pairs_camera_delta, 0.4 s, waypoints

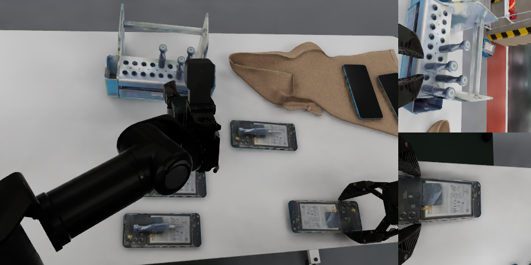R 332 197 929, -68 29 67, -1 -92 39, 74. L -40 -108 888, -19 -51 84, 98 -6 19, 26. Camera 889, 15 -39 -91

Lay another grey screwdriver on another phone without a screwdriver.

R: position x=-3 y=+3 z=+5 rotation rx=+0.4 ry=+0.6 rz=-0.3 grip=-18 | L: position x=-3 y=-17 z=+7 rotation rx=+0.2 ry=-0.1 rz=+0.0 grip=-1
